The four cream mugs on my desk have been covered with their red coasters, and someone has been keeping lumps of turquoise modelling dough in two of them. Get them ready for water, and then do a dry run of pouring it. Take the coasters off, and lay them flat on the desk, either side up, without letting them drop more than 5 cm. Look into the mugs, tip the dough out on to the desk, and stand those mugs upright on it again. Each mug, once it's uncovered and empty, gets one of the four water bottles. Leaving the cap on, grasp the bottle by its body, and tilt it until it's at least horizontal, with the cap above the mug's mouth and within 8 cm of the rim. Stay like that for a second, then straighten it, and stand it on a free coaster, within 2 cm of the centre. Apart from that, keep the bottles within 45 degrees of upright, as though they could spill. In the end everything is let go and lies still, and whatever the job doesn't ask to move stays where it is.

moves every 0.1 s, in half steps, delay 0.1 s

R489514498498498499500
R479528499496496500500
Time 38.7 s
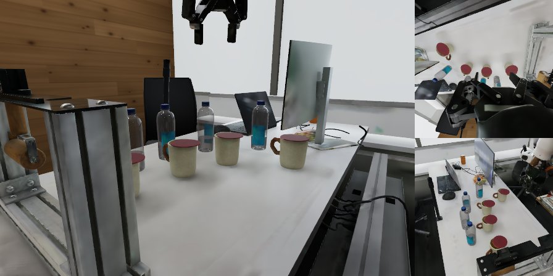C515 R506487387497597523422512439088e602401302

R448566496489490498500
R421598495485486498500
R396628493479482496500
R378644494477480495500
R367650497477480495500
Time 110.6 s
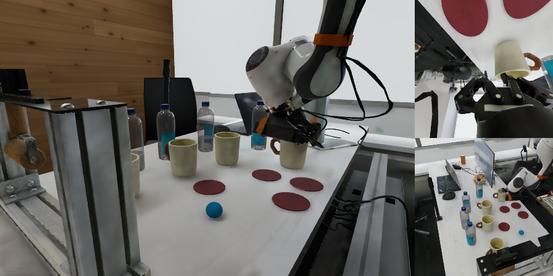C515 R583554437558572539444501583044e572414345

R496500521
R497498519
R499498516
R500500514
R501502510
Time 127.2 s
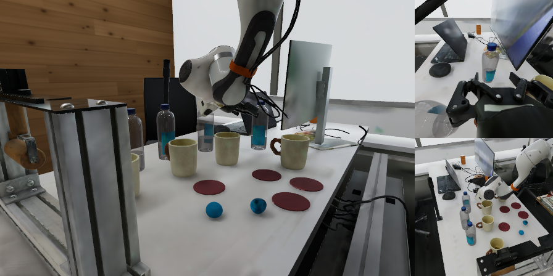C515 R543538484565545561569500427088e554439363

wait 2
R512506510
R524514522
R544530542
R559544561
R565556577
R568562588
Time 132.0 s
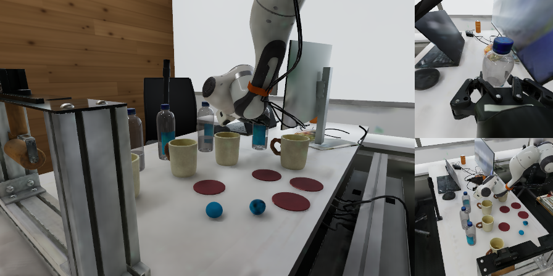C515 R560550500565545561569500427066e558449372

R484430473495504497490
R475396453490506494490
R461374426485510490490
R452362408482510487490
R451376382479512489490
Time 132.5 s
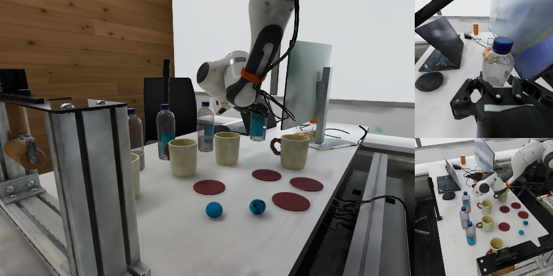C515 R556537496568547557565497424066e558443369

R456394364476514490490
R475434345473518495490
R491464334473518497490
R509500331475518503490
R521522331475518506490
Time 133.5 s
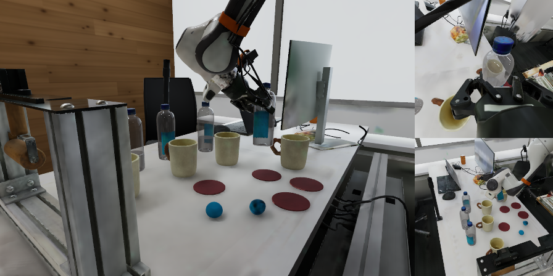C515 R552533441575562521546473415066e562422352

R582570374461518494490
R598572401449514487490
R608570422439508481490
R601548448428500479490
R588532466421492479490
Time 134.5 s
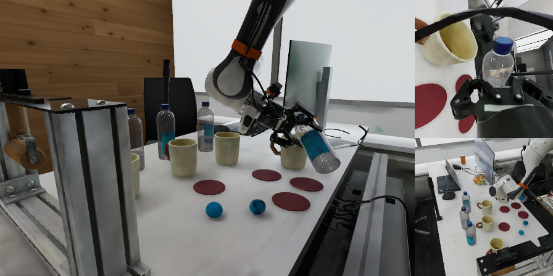C515 R580544417586547481537415462066e564427359

R522446521416476499490
R520454524424478497490
R519460526431478497490
R516472527448482496490
R512480526461486494490
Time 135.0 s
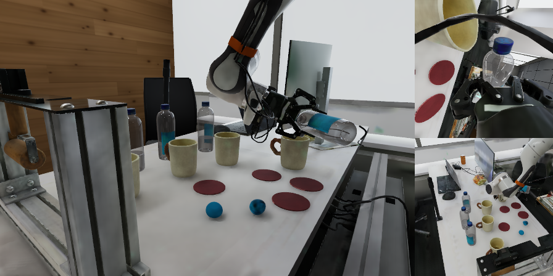C515 R583535418589537473541409510066e565429362

R508488524477490495490
R507492523485492493490
R506492520492494495490
R504492519494496494490
R504492519494496494490
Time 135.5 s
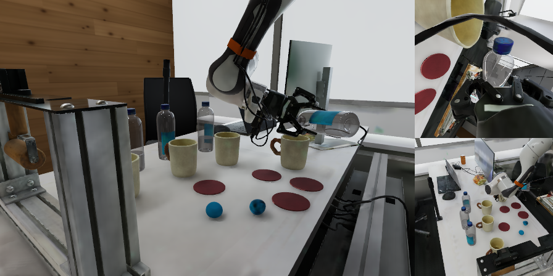C515 R584533419590535473541412522066e565430363

R504492519495496492490
R504496517497498493490
R503500511
R501502506
hold
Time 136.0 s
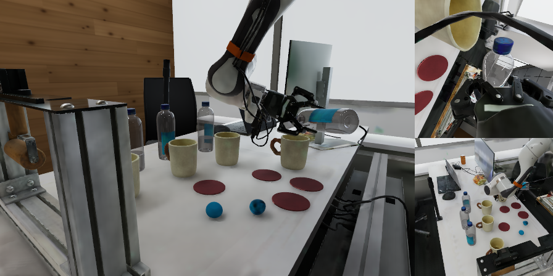C515 R584533421591531473538411524066e564432364

hold
hold
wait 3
R499504497511502502490
R499510494521502501490
R495528492545508500490
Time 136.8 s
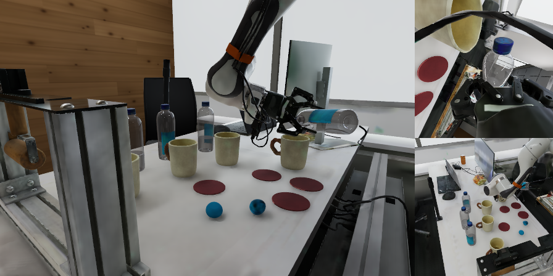C515 R584533421591531473537410522066e564432364

R493544489566512501490
R491554485580516501490
R491556480587518501490
R492554483591520498490
R494550487593520499490
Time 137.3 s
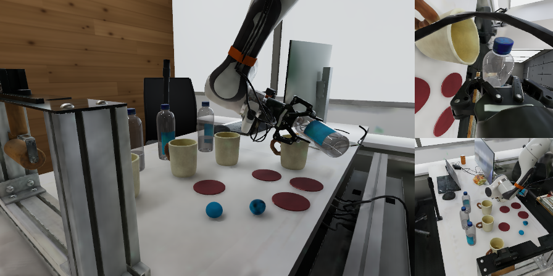C515 R582542422590540480536409478066e563431363

R493536489594520500490
R493524489596518501490
R491498480597514504490
R488476474597512507490
R487450461599506512490
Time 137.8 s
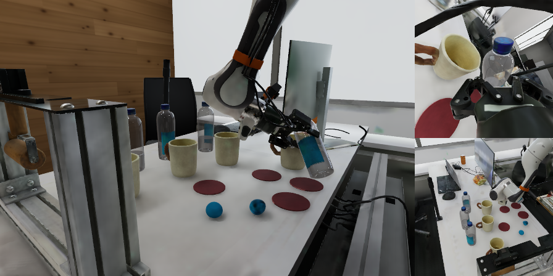C515 R579548422589545495529436429066e563427357

R484430450599502515490
R488428440593498518490
R490432433585496518490
R496464436569496518490
R501494442553498517490
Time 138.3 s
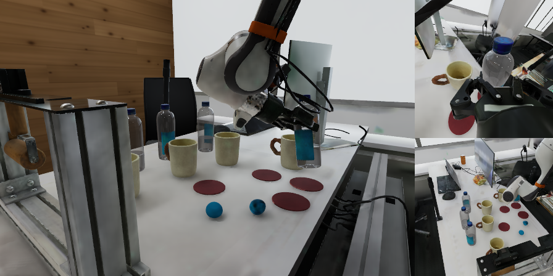C515 R574536416587544522532483407066e566416345

R506536457535498515490
R508564469521500511490
R507572481512500510490
R505570489507500507490
R504558493506500506490
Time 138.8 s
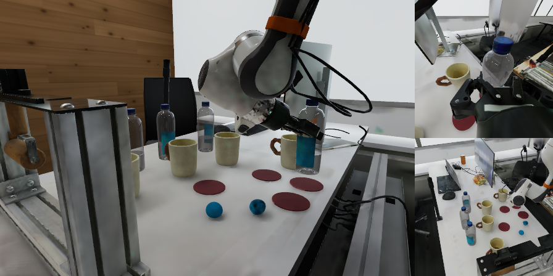C515 R574541411585544528533497406066e566414341

R503546495506502506490
R502532497506502506490
R500522500506502506490
R499516502506502506490
R499514502505502508490
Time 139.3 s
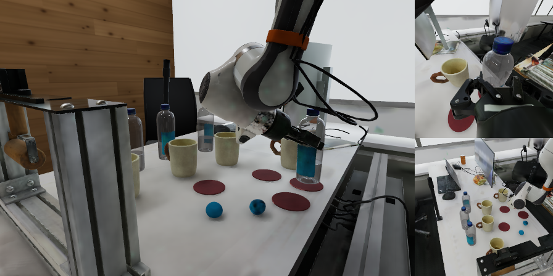C515 R575546410585544529533497406066e564416343

R499514502505502508490
R500514500506502506490
R501510498504502505490
R502508497
R500504496
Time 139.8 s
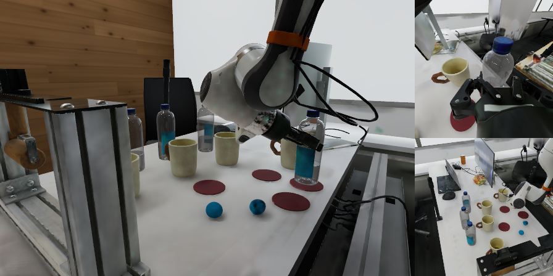C515 R575548411584546529532500405066e564416344

R500502496
R500500496
R502498497
R502498497
hold
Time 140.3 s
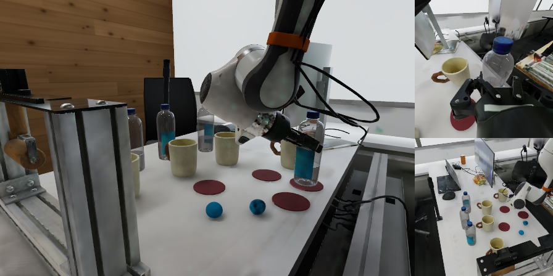C515 R574548411584546529533500405066e563416343

hold
hold
hold
R500496500500500500522
R500496500500500500522
R486490496500500500522
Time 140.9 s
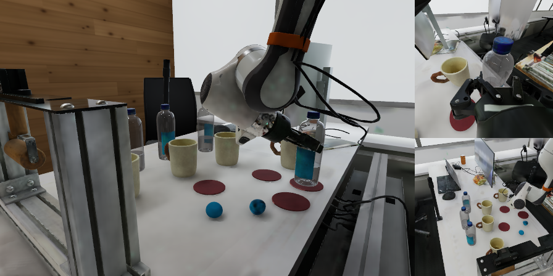C515 R575548411584546529533500405073e563416343

R473482490500500500514
R433464479500498500505
R397448468500496500500
R371444468499490502500
R361446474496484502500
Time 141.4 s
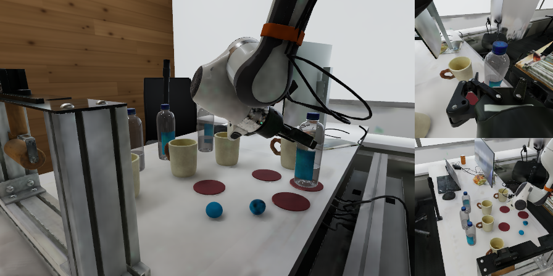C515 R566544409583546533536503407088e563415340

R362458512494472501500
R366470551494460501500
R375482594494450498500
R379492625496444500500
R381504640495440497500
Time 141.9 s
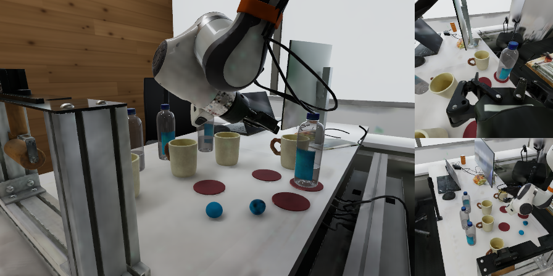C515 R538534418568548555561505421088e561414336

R383512648496438495500
R385520652494438494500
R384524654495438492500
R385526657495438492500
R384528658497436493500
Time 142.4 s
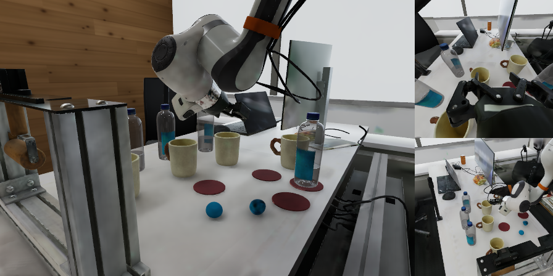C515 R518532443541547579588504452088e559418341

R391534658498434492500
R399538656498434492500
R422540628498446492500
R442540600497460493500
R458536563499476494500
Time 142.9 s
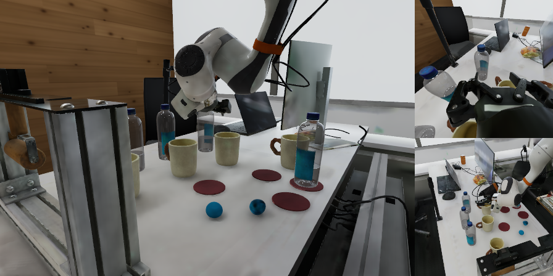C515 R504533466512545589599502485088e558424349

R468530536498486496500
R473526521497492498500
R479524515
R484522514
R487522513
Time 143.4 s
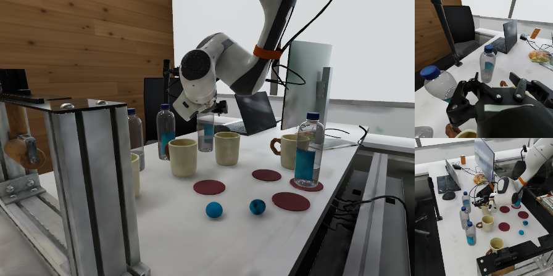C515 R501535470506545589600501493088e557427353

R490522512
R494518510
R496510507
R498502503
hold
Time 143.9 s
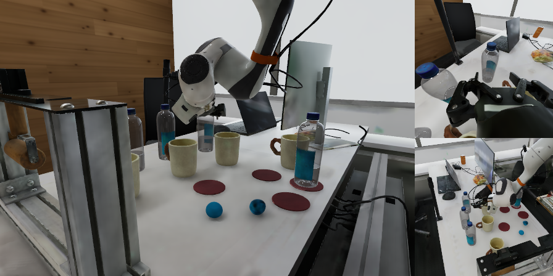C515 R499538472506546589600500494088e555429355

R499494497
R500496496
R503496495
R503496495
R505496496
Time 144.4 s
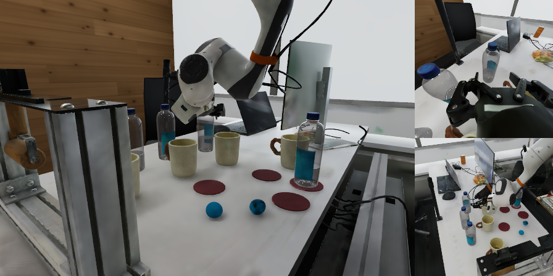C515 R499538472505546589600500494088e556430355

R505496496
R505496496
R505496496
R505496496
R505496496
R505498496
R505500496
R505500496
R504500498
hold
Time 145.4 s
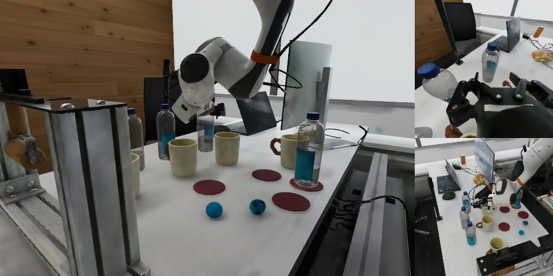C515 R499537472505546589600500494088e556429355

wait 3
R501508517
R500516533
R501530562
R497544588
R490560610
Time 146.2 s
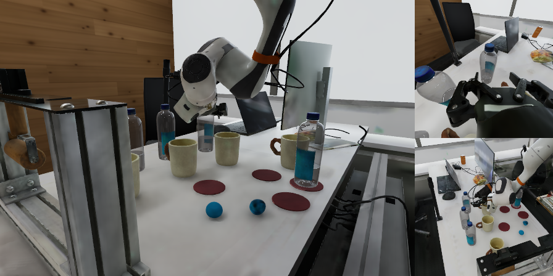C515 R502538476507546589600500492088e556431357

R485570621
R480568610
R477562597
R473546566
R472532544
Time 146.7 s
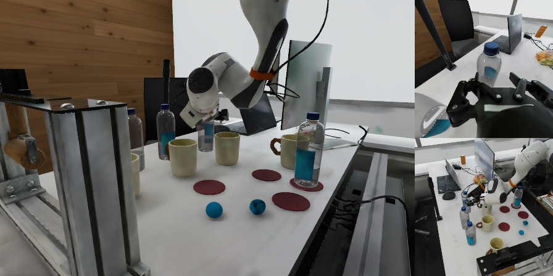C515 R503546491507546589600499493088e555442365

R474524526
R477518518
R482516514
R483516513
R485516512
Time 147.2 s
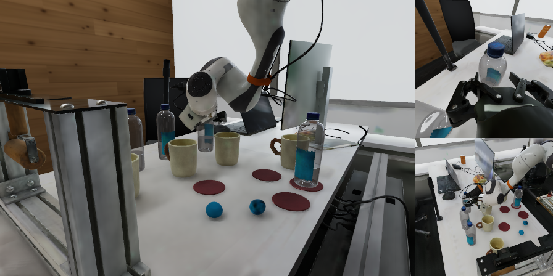C515 R501547493506546589600500494088e554446368

R489512510
R494508506
R498502503
hold
R501494498
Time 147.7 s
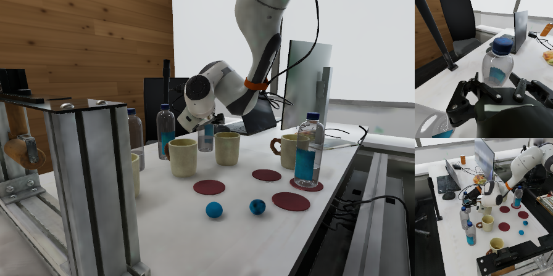C515 R500549495505546589600500494088e553448369

R502496497
R502496497
R503498495
R503498495
R503498495
R503498495
R503498495
R503498495
R503498495
R503498495
R503498495
R502496497
R500496496
R499496497
hold
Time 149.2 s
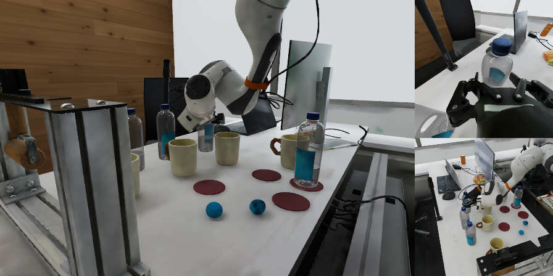C515 R500549495505546589600500494088e553448368

hold
hold
hold
hold
R501500503503502499460
R499500502503502499460
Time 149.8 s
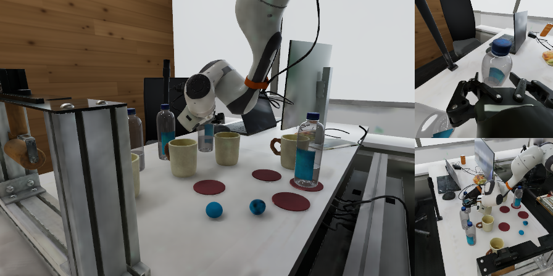C515 R500549494505546589600500494086e553448368

R499500502502502501460
R501500503502502501470
R501500503502502501478
R501500503502502501478
R501500503502502501478
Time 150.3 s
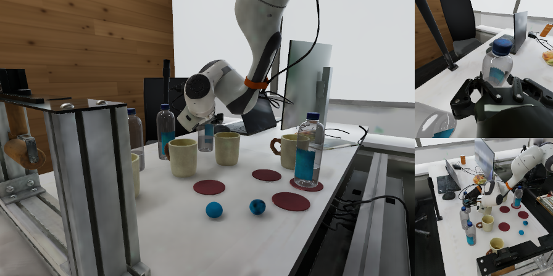C515 R500549494505546589600500494066e553448368

hold
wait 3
R498484499
R498466496
R497424475496504502490
R497384453493506503490
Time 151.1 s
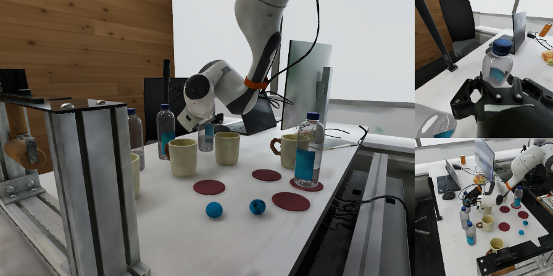C515 R500547494506546589600501492066e554445366

R497354422488510504490
R498340397485512505490
R507348372482516505490
R515362356481518504490
R533392339480520506490
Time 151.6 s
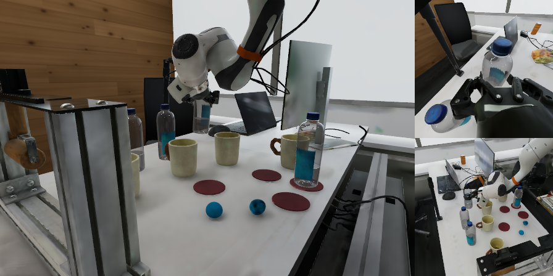C515 R497523481512552585598507482066e559429356

R545416327479522508490
R561450321479524508490
R572474318480526509490
R583506327477526502490
R588530338476528497490
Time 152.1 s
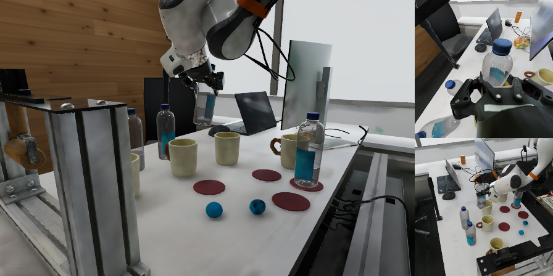C515 R504515452523563574593509464066e567414342

R591560366471526482490
R590582391467524470490
R582606429461518457490
R573622459454514445490
R562626487450508438490
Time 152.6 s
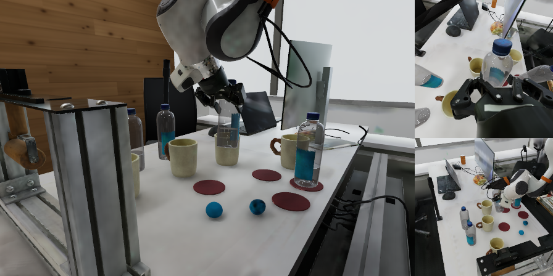C515 R523531431548569554584482449066e566413339

R551624506444502434490
R535596520439494436490
R525570525434488440490
R514522530431480447490
R506484532427474454490
